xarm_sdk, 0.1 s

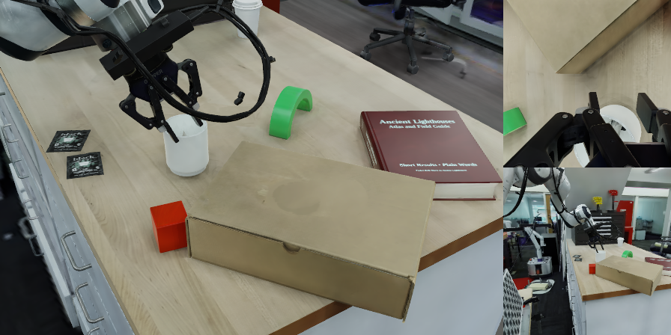R 621 288 122, 29 -36 -89, -91 18 -37, 42. Camera 196 -361 590, 54 61 -58, 75 -66 0
arm.set_servo_cartesian([621.1, 287.5, 122.2, -157.2, -15.9, -107.8])
arm.set_gripper_position(408)

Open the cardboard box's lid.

arm.set_servo_cartesian([590.1, 259.0, 114.0, -147.8, -22.8, -104.3])
arm.set_gripper_position(530)
